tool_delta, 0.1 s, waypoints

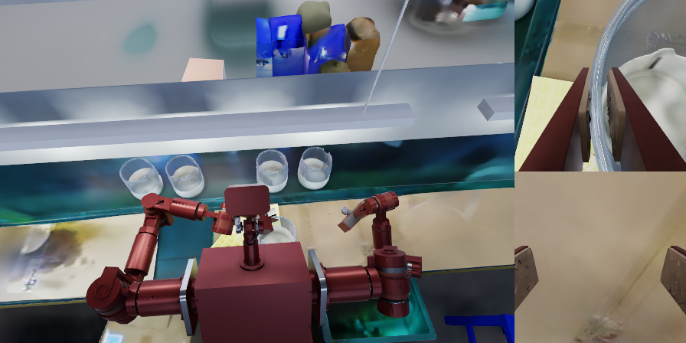R 380 1175 543, -1 97 25, 75 -16 64, 74. L 48 1082 512, 57 79 21, 25 8 -96, 7. Camera 1280, -2 82 57, 100 2 0

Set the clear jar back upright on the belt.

R500500500 L475406494519495474493
